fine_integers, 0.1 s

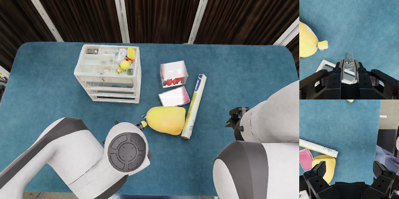R 327 -253 317, 0 0 -100, -100 0 0, 85. L 378 56 184, 29 16 -95, -47 88 0, 18. Camera 247 -34 858, 35 0 -94, 0 -100 0
32674,-25307,31660,22197,-22137,1,8498,37798,5613,18445,-6800,27356,1186,1797

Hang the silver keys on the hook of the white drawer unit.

32672,-25308,31658,22197,-22137,0,8500,40874,8180,20679,-5103,27685,806,0
